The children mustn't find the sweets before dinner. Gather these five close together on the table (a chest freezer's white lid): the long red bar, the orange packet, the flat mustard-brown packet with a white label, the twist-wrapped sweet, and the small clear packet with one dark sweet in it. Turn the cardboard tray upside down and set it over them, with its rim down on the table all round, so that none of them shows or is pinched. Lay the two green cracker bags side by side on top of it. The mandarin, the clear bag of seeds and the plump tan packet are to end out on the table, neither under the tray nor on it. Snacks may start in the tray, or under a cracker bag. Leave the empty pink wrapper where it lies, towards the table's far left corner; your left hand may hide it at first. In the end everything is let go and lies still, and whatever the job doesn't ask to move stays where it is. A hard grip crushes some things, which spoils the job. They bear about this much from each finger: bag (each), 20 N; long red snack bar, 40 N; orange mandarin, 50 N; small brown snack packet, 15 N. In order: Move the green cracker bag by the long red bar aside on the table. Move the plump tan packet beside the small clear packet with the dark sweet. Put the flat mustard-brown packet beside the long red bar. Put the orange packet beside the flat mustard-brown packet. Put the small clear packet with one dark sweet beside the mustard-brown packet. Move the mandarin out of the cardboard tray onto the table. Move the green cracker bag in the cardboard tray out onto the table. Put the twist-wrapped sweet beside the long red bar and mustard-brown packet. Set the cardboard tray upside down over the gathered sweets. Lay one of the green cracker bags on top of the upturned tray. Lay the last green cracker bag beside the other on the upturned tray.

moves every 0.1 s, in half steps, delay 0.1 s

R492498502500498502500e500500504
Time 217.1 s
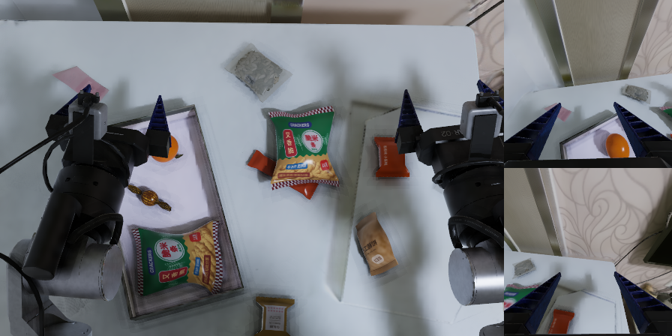C574 R570699339489525596599496513104e578698209 L455704339514528595599502485104e445700209

R466494506498494506500e503498514
R429490513495488512500e505496528
R395486515491482516500e508492542
R369484512487476519500e509488555
R352482503485474519500e509482562
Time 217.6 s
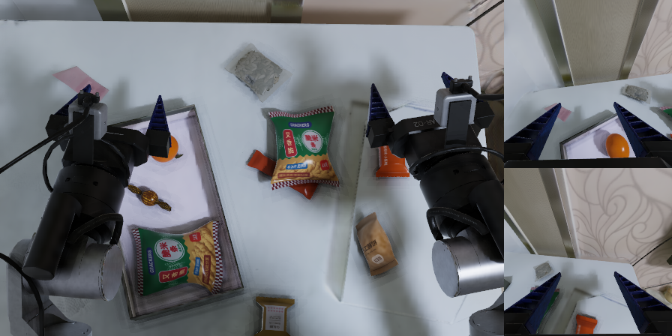C574 R557698341480528594598505520104e579697214 L455704339514528595599502485104e445700209

R344488491479472517500e509476570
R341494477475472513500e510470577
R353502465472476507500e508462580
R370516454468480499500e506456582
R396526449466486492500e506448580
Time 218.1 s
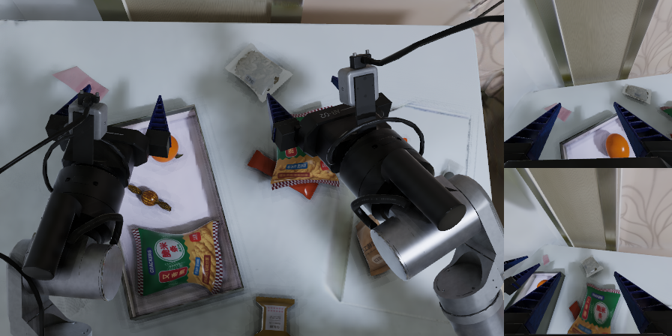C574 R515696335453543577588527538104e582689233 L455704339514528595599502485104e445700209

R426534448469492487500e506442576
R460540452471500479500e505438572
R492542462473508475500e503436566
R517538473479514473500e501434558
R541532484485520471500e502434552
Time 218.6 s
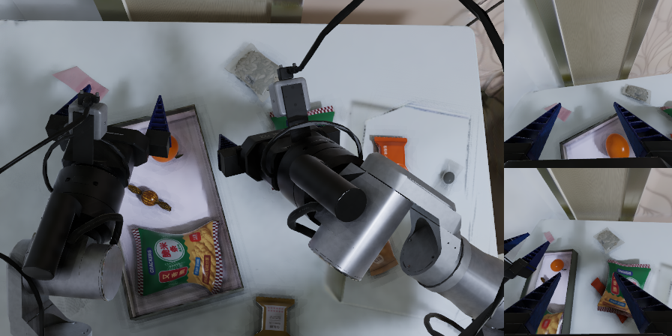C574 R503706323462569562592525530104e583675251 L455704339514528595599502485104e445700209

R554524493489522469500e502436544
R564514501493524472500e500442536
R564506507499524478500e501450528
R558500509501520482500e503458520
R546498508501516486500e501468516
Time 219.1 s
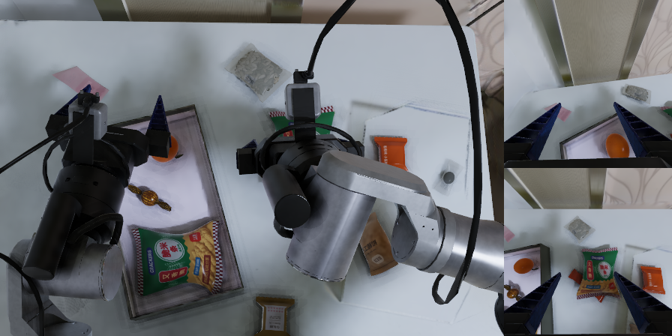C574 R517711322491579561600506508104e583661261 L455704339514528595599502485104e445700209

R530496507500510490500e500480510
R514500503500504496500e500492504
R504500500
R502500500
hold
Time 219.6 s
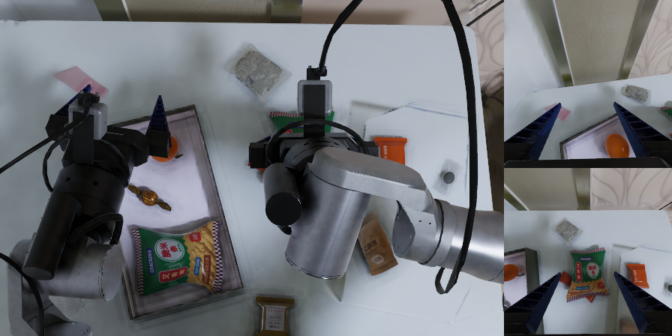C574 R522710323498579561600501502104e583657263 L455704339514528595599502485104e445700209

hold
R500530506500498498495
R500560510500494498495
R502558504498496500494
R502548502
R498546502
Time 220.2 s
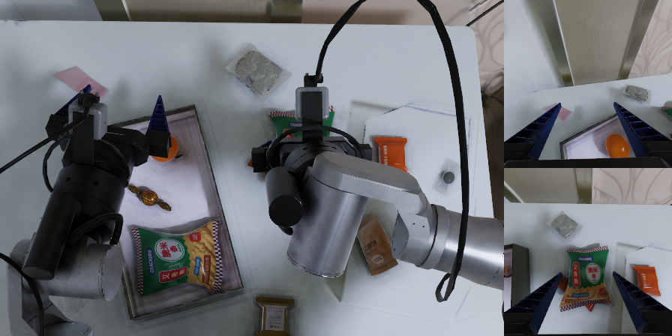C574 R522719325497579562600500504099e584660261 L455704339514528595599502485104e445700209

R500542496
R500528496
R500512500500500500495
R500506500500500500495
R498502500500500500490
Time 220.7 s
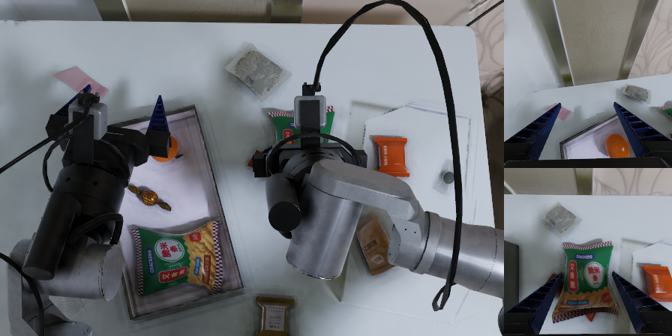C574 R522726325497579561600500504096e583663260 L455704339514528595599502485104e445700209

R500502498500500500490
R498502498500500500490
R500502500500500500490
R500500500500500500490
R500500500500500500490
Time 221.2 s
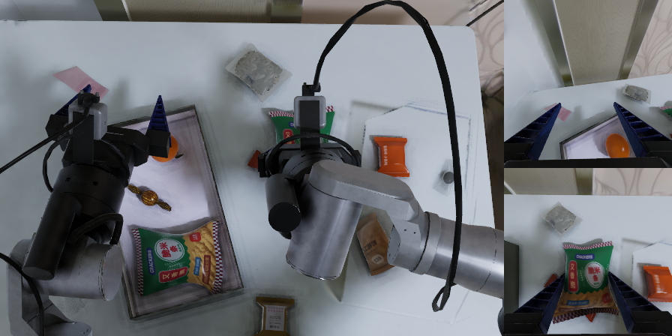C574 R522726325497579562600500504079e583663260 L455704339514528595599502485104e445700209

R500500500500500500490
R500500500500500500490
R500500500500500500490
R500500500500500500490
R500500500500500500490
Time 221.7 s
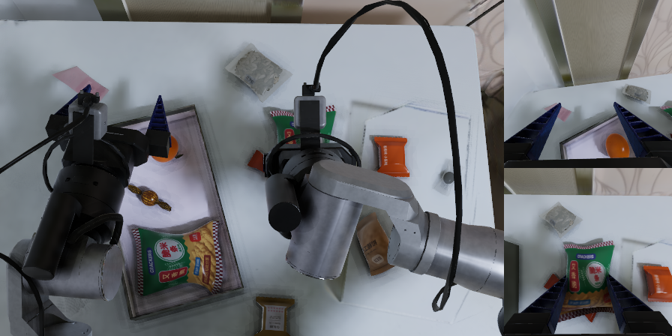C574 R522726325497579562600500504066e583663260 L455704339514528595599502485104e445700209

R500500500500500500490
R500500500500500500490
R500500500500500500495
R500500500500500500495
R500480500500500500495
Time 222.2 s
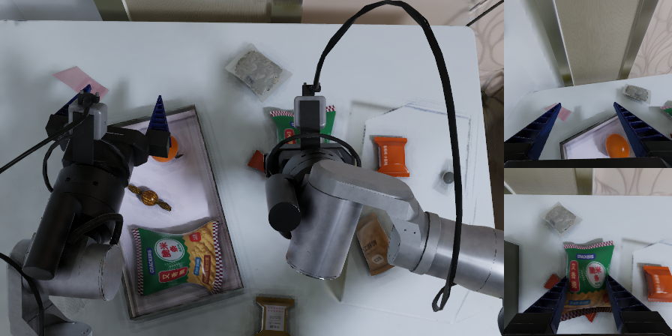C574 R522726325497579562600500504062e583663260 L455704339514528595599502485104e445700209

R500460500500500500505
R500430504
R500416504
R498442506
R500478504
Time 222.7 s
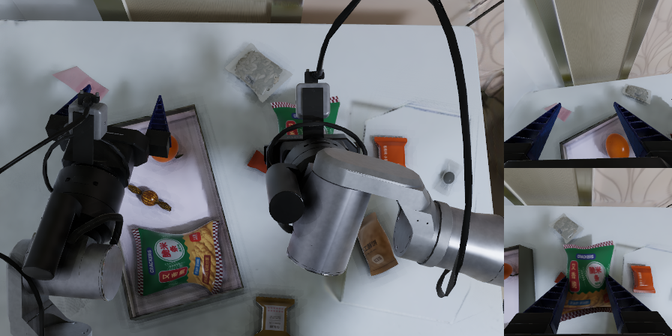C574 R522715324497579561600500504062e584658262 L455704339514528595599502485104e445700209

hold
hold
hold
hold
hold
hold
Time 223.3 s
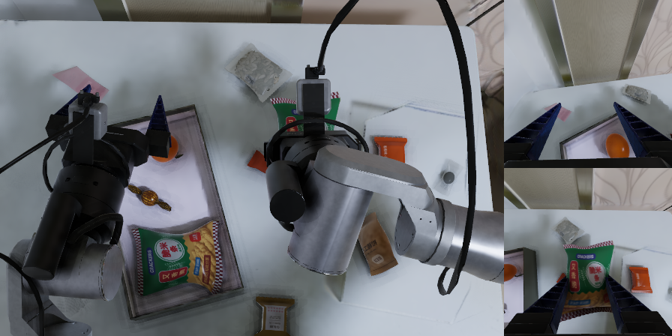C574 R522712324497579562600501504062e584657262 L455704339514528595599502485104e445700209

hold
R523496519
R546494538
R558490549
R554498547
R556504549500504500500
R558508547
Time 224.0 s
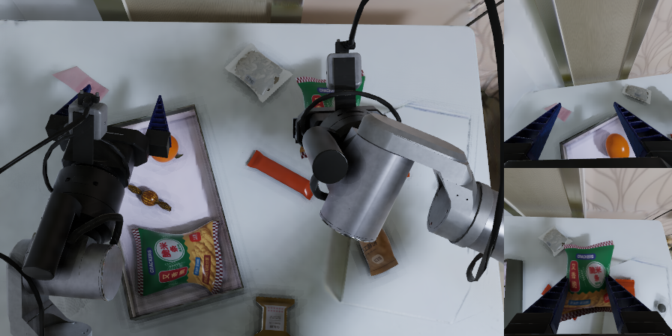C574 R533711334497579562600500505062e590655261 L455704339514528595599502485104e445700209

R556510547
R558514547
R558514545
R558518545
R558520547
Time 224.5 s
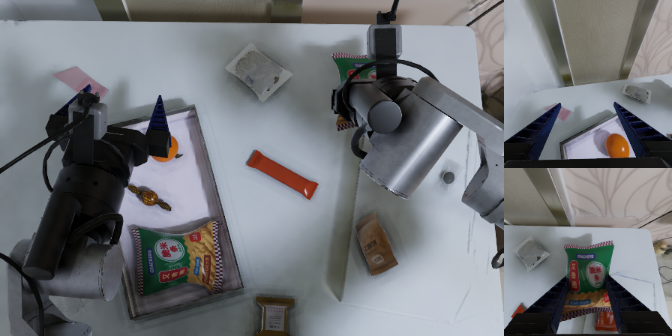C574 R547714345498579561600500504062e594653260 L455704339514528595599502485104e445700209

R556522543
R535512526
R525518519500504500500
R521526521
R523528519
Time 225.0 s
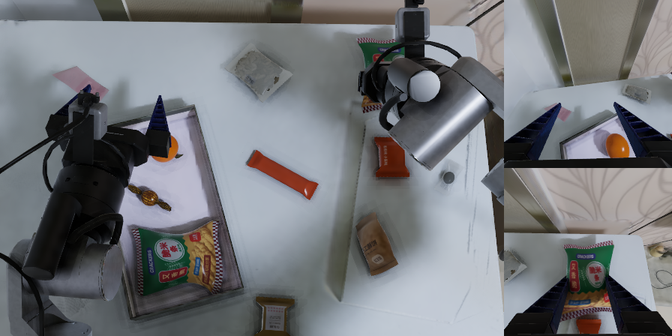C574 R556718353498579562600500503062e595653260 L455704339514528595599502485104e445700209

R519524513
R514520511
R510518508
R508514508
R504514504
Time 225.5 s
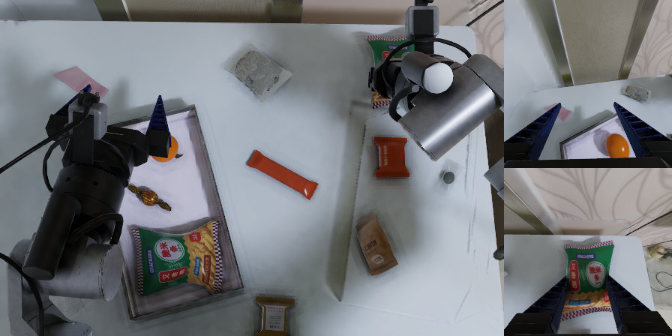C574 R561723357499579562600500502062e593655260 L455704339514528595599502485104e445700209

R498516500
R496518500
R498516500
R498510500500500500531
R498508498500500500531
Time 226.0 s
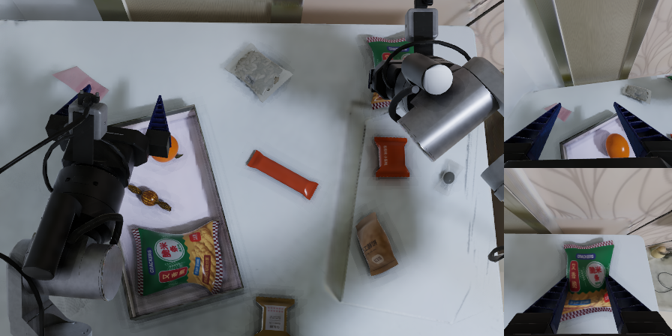C574 R562726357499579562600500502067e592656260 L455704339514528595599502485104e445700209

R498504498500500500520
hold
hold
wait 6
R498462500
R498422500
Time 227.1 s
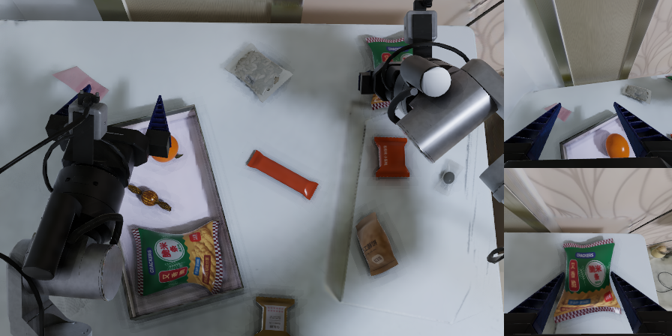C574 R562727357499579562600500502091e592656260 L455704339514528595599502485104e445700209

R495402478500496502495
R489412445498492502495
R485442431496488500490
R483466431496486500490
R487478429494488500490
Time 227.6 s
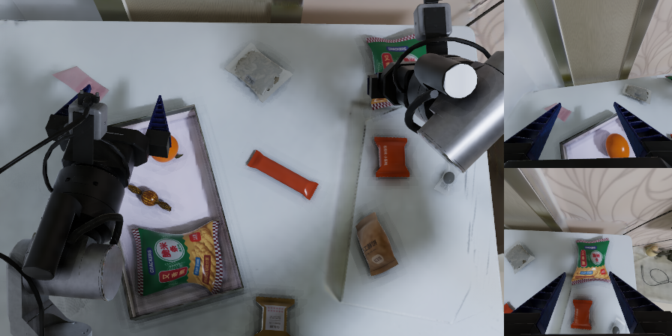C574 R559708346495581559600500508083e603648257 L455704339514528595599502485104e445700209

R489482429496490498490
R487486431496490498490
R487492427496490500493
R489492429496490500500
R489498427496490498500
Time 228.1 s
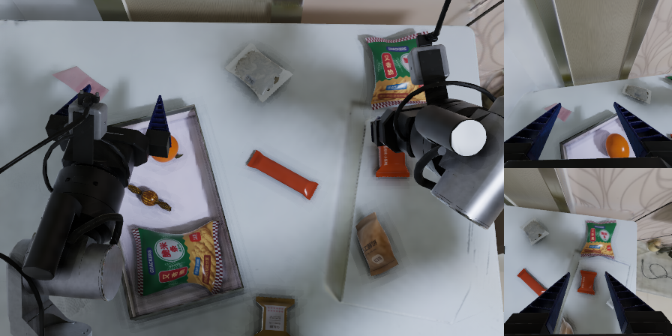C574 R556705328490583555599500517069e611646251 L455704339514528595599502485104e445700209

R487498427496490500500
R487500427496490500500
R489502427496492498500
R487504427496490498500
R489506427496490498500
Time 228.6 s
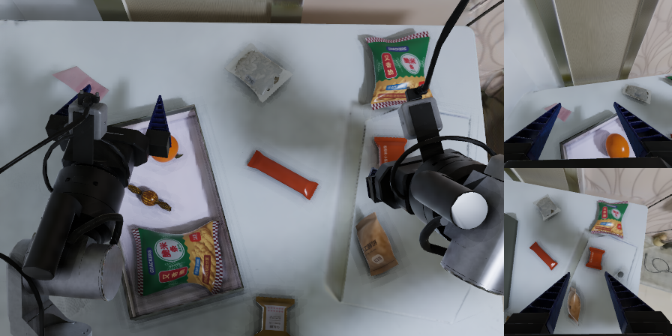C574 R553706309487585551597500525069e617645246 L455704339514528595599502485104e445700209

R491508428496490498500
R491508434496490498500
R494506458496492498500
R496508468498494498500
R498510468498496498500
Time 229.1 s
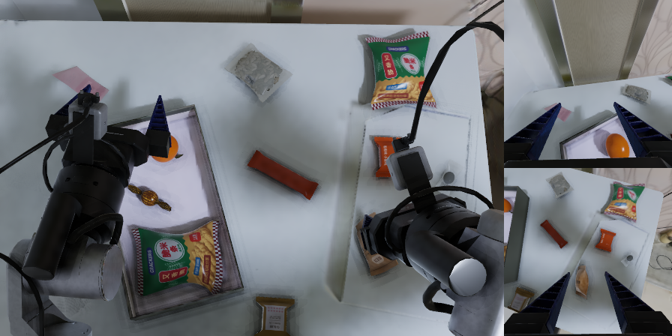C574 R550708294484587547595500532069e620644242 L455704339514528595599502485104e445700209

R498510466496496498500
R499508474498496498500
R501506480
R501506482498498500500
R501504486
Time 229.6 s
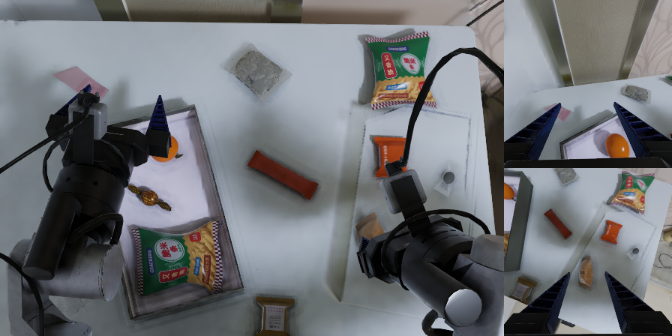C574 R549710288483588545594500535069e621645241 L455704339514528595599502485104e445700209

R501504486498496500500
R501504486
R501504486
R500504492
R502502498
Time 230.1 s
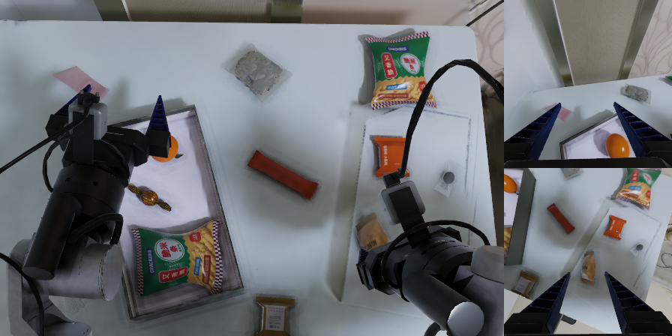C574 R548711284482588544593501537069e621646240 L455704339514528595599502485104e445700209

hold
hold
R504530502500510498500
R506560504500520498500
R504556496498516500500
R504546496498506500500
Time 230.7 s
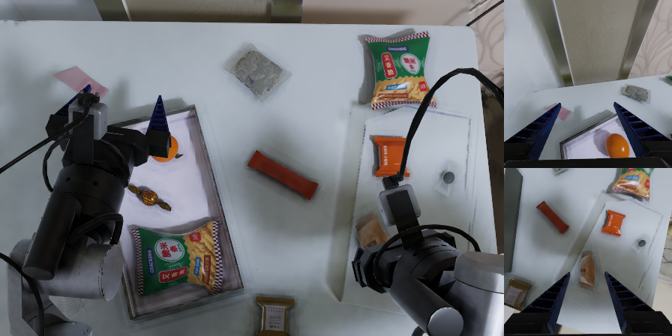C574 R549718285486588546596500529069e620651240 L455704339514528595599502485104e445700209

R502546498
R500540496
R500528498
R500512500500500500494
R500504498500500500494
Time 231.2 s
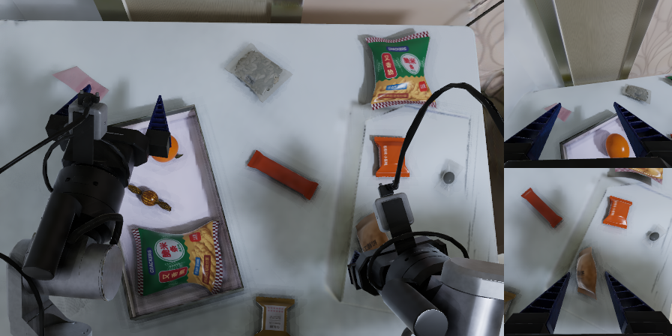C574 R549726285487588545596500527068e619655239 L455704339514528595599502485104e445700209

R500500500500500500488
R500500500500500500488
R500500500500500500488
R500500500500500500488
R500500500500500500488
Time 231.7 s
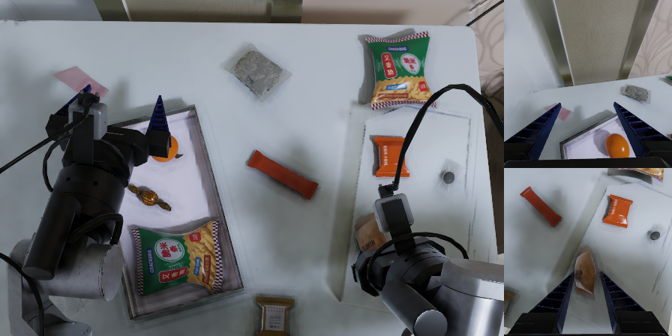C574 R549727285487588545596500527050e619656238 L455704339514528595599502485104e445700209

R500500500500500500488
R500500500500500500488
R500500500500500500488
R500500500500500500488
R500500500500500500488
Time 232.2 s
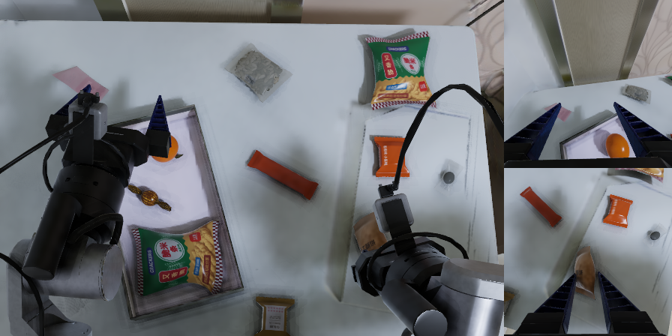C574 R549727285487588545596500527041e619656238 L455704339514528595599502485104e445700209

R500500500500500500494
R500500500500500500494
R500480500500500500494
R500460500500500500504
R500432506
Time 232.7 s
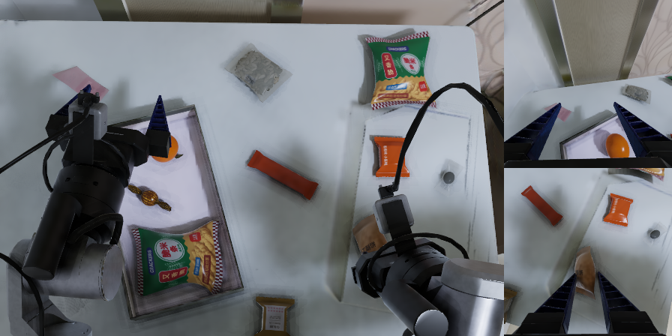C574 R549725284487589544596501527041e619655239 L455704339514528595599502485104e445700209

R500416506
R500442508
R500478508
hold
hold
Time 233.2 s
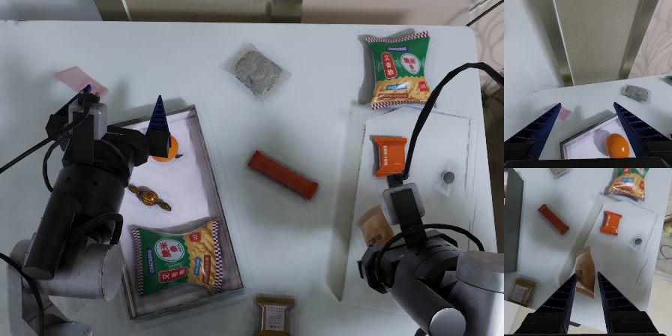C574 R549713285487588545596501527041e620648240 L455704339514528595599502485104e445700209

R532496503500496498500
R562492505500492498500
R566492505500494500500
R562506503500496500500
R566520503500496500500
R566524503500496500500
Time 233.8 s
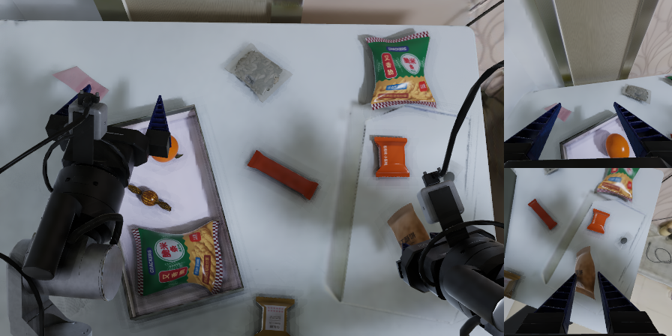C574 R562713285484588544594500533041e629638230 L455704339514528595599502485104e445700209

R550528502
R534532502500498498500
R524532499
R522526499500498500500
R518522501
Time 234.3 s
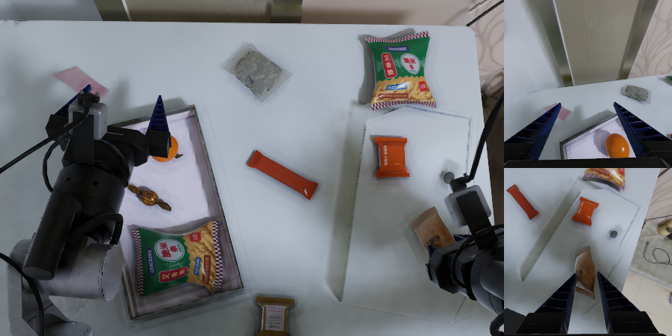C574 R571720286483588544593500536041e632634222 L455704339514528595599502485104e445700209

R516518501
R510512500500498500500
R506512500
R506514500
R502516500
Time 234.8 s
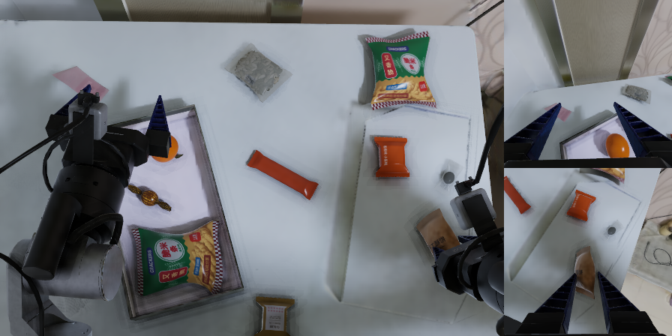C574 R574724286482588544593500537041e632634221 L455704339514528595599502485104e445700209

R498514498
R498508500500500500523
R500502500500500500523
R502500500500500500515
hold
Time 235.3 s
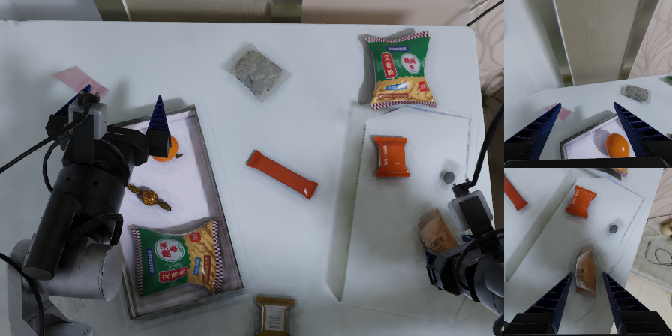C574 R574726286482588544593500537061e632635221 L455704339514528595599502485104e445700209

hold
hold
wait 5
R500466500
R500432500
R472432497498504498514
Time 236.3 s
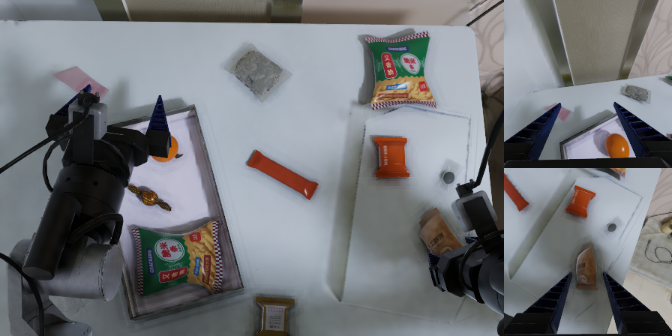C574 R574722285482589543593501537062e632634221 L455704339514528595599502485104e445700209

R449454484494510496514
R429464477492510498509
R453474488496504500500
R451482486496504500500
R445488477492512498500
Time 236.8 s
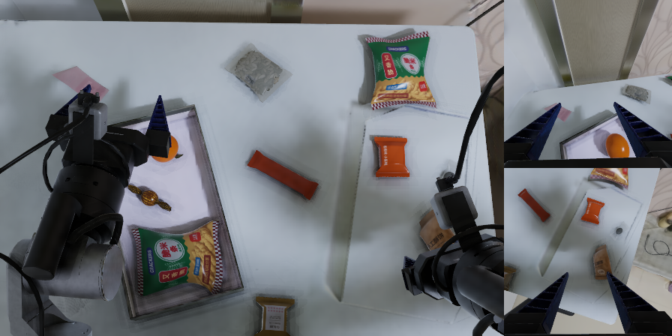C574 R564713281488591539596500529075e629636230 L455704339514528595599502485104e445700209

R425488472492510498500
R451490482494506498500
R449494480494504500500
R441496477494510498500
R427496473492510500500
